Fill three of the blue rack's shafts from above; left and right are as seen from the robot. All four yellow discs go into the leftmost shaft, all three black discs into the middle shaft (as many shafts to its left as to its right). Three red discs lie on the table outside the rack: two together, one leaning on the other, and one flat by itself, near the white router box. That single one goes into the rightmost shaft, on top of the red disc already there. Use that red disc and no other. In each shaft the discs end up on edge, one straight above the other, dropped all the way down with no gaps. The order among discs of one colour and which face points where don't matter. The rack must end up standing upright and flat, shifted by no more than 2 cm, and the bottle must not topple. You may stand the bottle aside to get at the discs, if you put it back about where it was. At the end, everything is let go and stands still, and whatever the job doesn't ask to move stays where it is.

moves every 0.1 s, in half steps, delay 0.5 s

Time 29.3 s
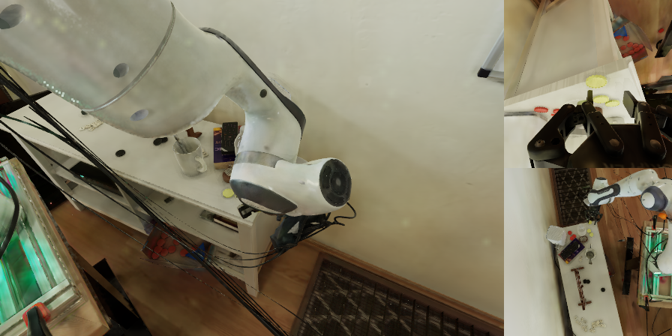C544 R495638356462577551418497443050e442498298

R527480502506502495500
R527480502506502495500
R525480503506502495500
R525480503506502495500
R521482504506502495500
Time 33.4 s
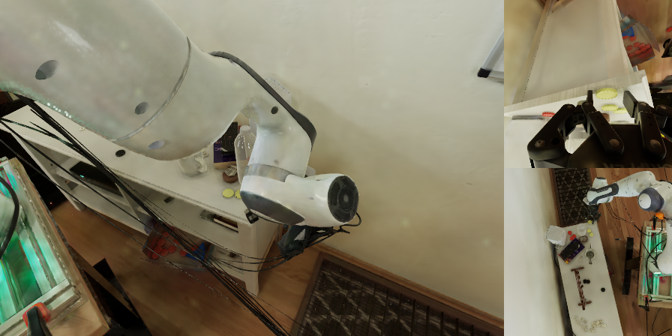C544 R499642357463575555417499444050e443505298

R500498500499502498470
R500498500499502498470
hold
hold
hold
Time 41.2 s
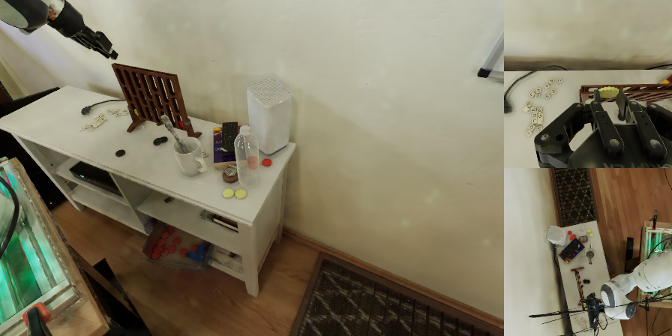C544 R389573453528583549589497454030e382442342

R503492546508500501490
R505488545507500499490
R508484545507500499490
R506484543509500498490
R508484542509500498490
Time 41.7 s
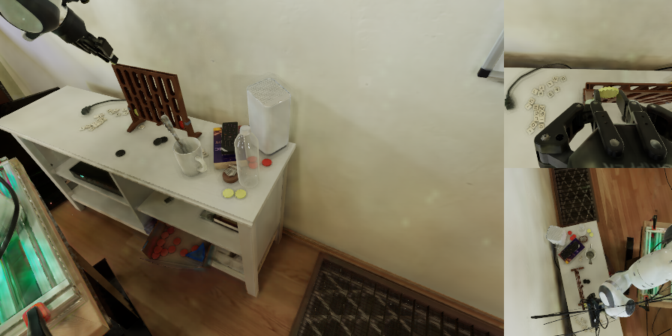C544 R387576453525582551590499457030e386444344

R506486536507500499490
R503492526
R501498514
hold
hold
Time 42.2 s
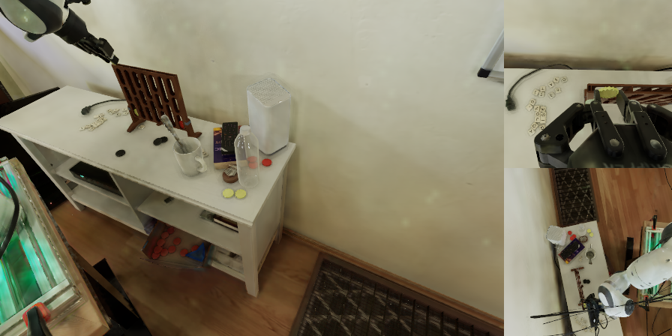C544 R388576455525582552590500457030e387445345

R499500496
R501498494
R502498496
R502498496
R502498496
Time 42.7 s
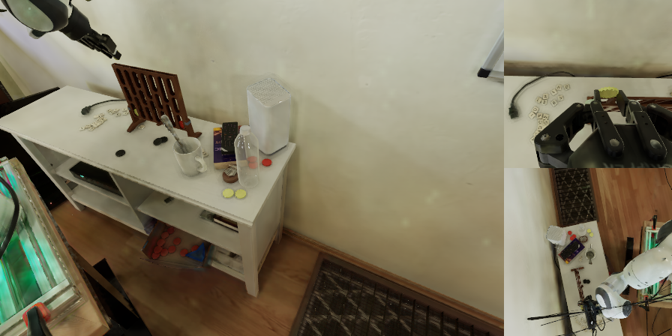C544 R388575459525581554590501457030e389446347

R502498496
R502498496
R502498496
R502498496
R502498496
R500498497
R499498496
R499498496
R499498496
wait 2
R496502495
R495504494
R493504495
R495502497
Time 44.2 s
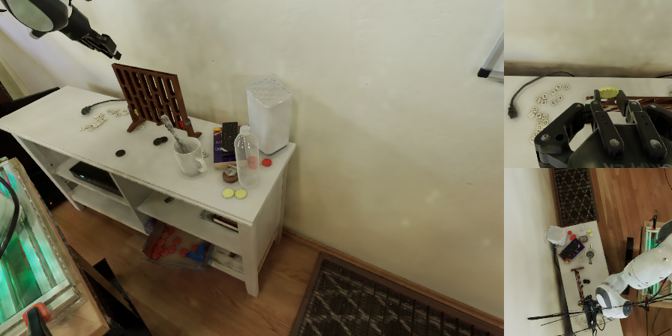C544 R388575459525581554590500457030e389446346

R496500501
hold
R497500502
R497500502
R497500502
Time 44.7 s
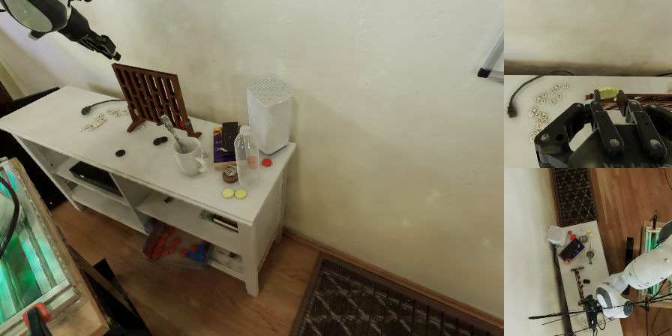C544 R388575458525581553590500457030e389446346

R497500502
R497500502
hold
hold
hold
R497504502
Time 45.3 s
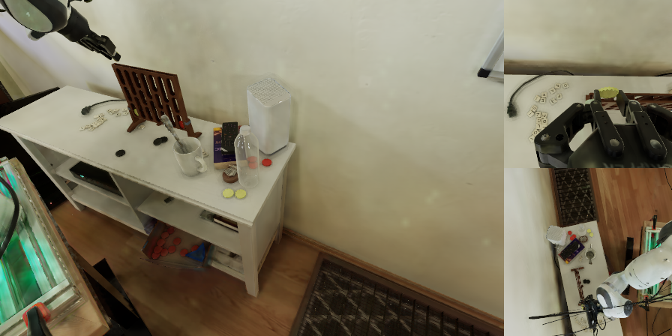C544 R388575458525581553590500457030e389446346

R498510504
R498510504
R500510503
R500510503
R501508504
R501508504
R501508504
R501508504
R501506504
R504504505
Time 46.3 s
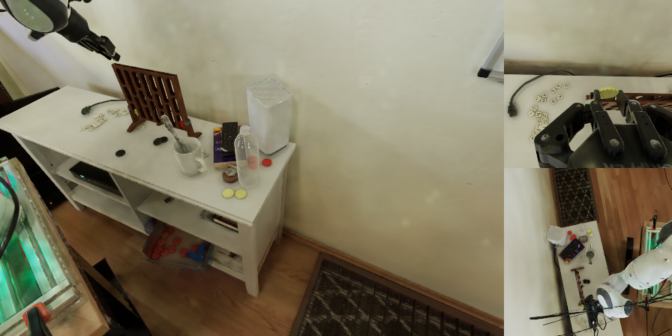C544 R388576458525580554590500457030e389446346

R505500506
R504498505
R502498503
hold
hold
hold
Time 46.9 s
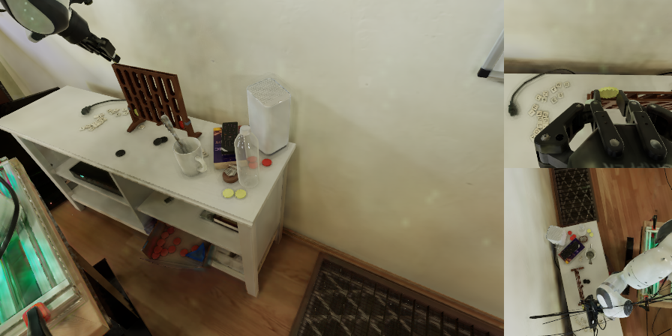C544 R387577458524581553590501457030e390446347

R502504499
R502508499
R502512499
R500514500
R500516500
R500514500
R499514498
R499514498
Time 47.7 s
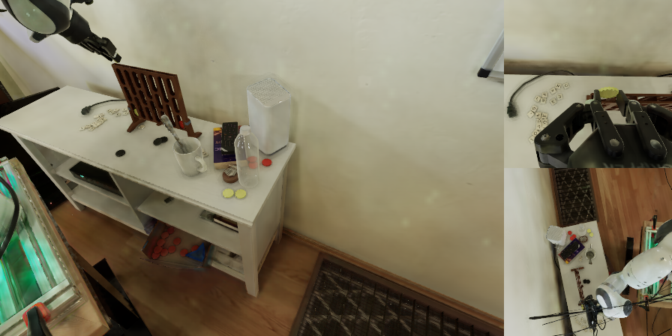C544 R388577458525580554590500457030e390447347

R499510498
R500506500
R500504500
R499504498
R499504498
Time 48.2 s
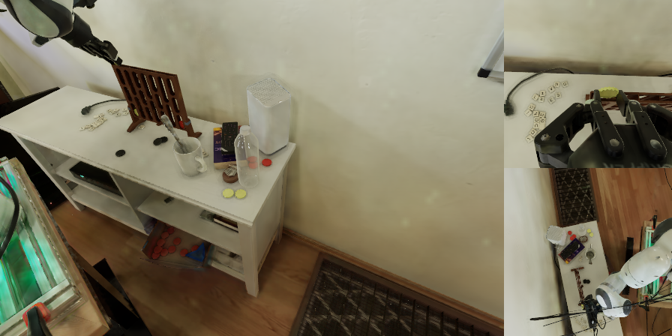C544 R388579458525581554591499459030e392448348

R499504498
R499504498
R499504498
R499504498
R498504497
R498504497498500501514
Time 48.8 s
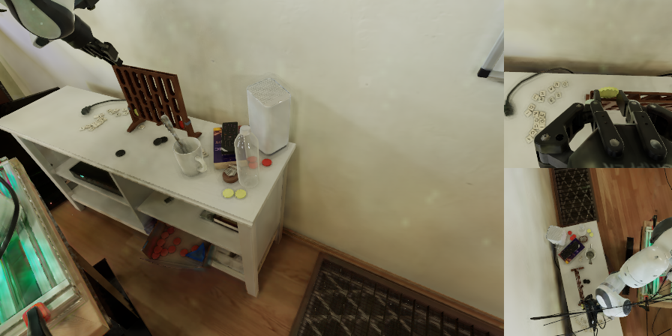C544 R388580458525581554591500458030e393448349

R498504497498500501514
R498504497498500501514
R500504497498500501507
hold
hold
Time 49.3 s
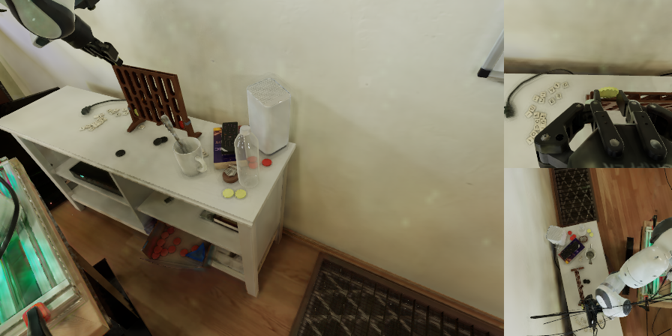C544 R388580458525580554590500457030e393448349

hold
hold
hold
hold
hold
